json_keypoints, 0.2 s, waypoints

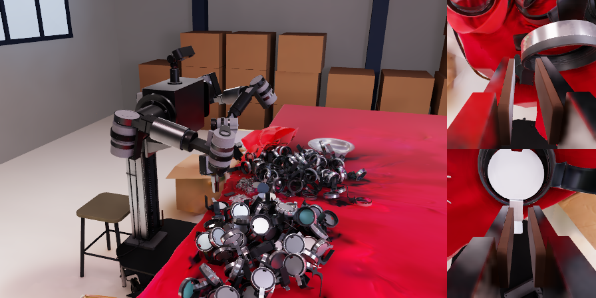R 279 -191 83, 9 -15 -99, -48 -87 9, 9. L 266 185 94, 20 63 -75, 73 -60 -31, 12. Camera 856 -1677 856, -32 88 -34, 94 34 0
{"right": {"points": [268.4, -173.7, 200.8, 285.5, -178.8, 81.3, 271.8, -203.8, 83.9]}, "left": {"points": [241.9, 109.1, 184.0, 277.8, 175.0, 89.0, 254.2, 194.6, 99.1]}}

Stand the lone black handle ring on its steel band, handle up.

{"right": {"points": [267.8, -175.1, 200.5, 285.3, -179.0, 80.9, 271.6, -204.6, 83.3]}, "left": {"points": [245.0, 115.5, 169.0, 282.7, 179.8, 73.2, 255.2, 202.6, 85.0]}}
